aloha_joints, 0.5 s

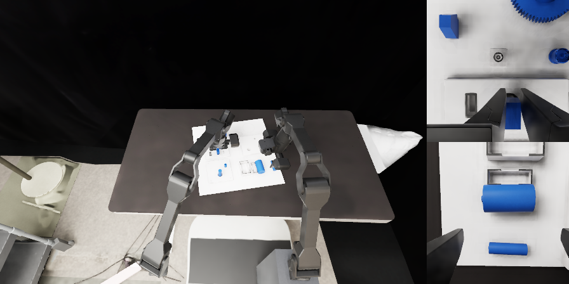R joints 4 126 110 -76 -14 -97, 416 -181 91, -4 23 -97, 98 18 0, 77. L joints -25 143 128 -61 -9 -34, 501 47 44, 28 5 -96, 17 -99 0, 9. Camera -95 24 945, 57 4 -82, 3 -100 -3
[-0.433, 2.500, 2.241, -1.073, -0.165, -0.587, 0.11, 0.072, 2.203, 1.928, -1.328, -0.240, -1.687, 0.90]

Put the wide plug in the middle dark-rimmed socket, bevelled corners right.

[-0.437, 2.513, 2.238, -1.061, -0.171, -0.594, 0.06, 0.072, 2.204, 1.928, -1.328, -0.240, -1.687, 0.90]
